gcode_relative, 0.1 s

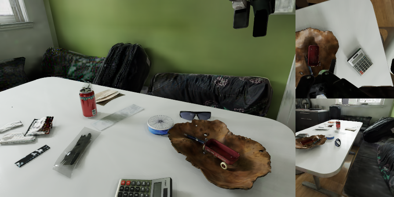R 398 194 394, -20 23 -95, -4 97 24, 89. Camera 238 556 439, 71 -57 -42, -63 -77 -3

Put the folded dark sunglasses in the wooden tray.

G91 G1 X27.6 Y-13.6 Z-17.5 A-0.3 B-1.5 C2.6 S88.6
